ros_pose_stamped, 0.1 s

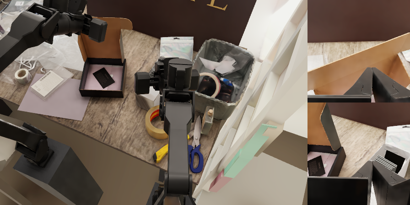R 337 -69 219, 72 53 -45, 53 -84 -14, 0. L 400 199 273, 80 -7 -59, -8 -100 0, 0. Camera -137 -240 882, 47 19 -86, 38 -92 0
right_pose: {position: {x: 0.3371, y: -0.0692, z: 0.2189}, orientation: {x: -0.828, y: -0.201, z: -0.482, w: 0.202}}
right_gripper: {position: 0.0000}
left_pose: {position: {x: 0.3996, y: 0.1988, z: 0.2733}, orientation: {x: 0.891, y: -0.037, z: 0.452, w: 0.019}}
left_gripper: {position: 0.0000}

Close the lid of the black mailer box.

right_pose: {position: {x: 0.3372, y: -0.0691, z: 0.2187}, orientation: {x: -0.829, y: -0.201, z: -0.481, w: 0.203}}
left_pose: {position: {x: 0.4102, y: 0.2050, z: 0.2766}, orientation: {x: 0.902, y: -0.029, z: 0.431, w: 0.015}}
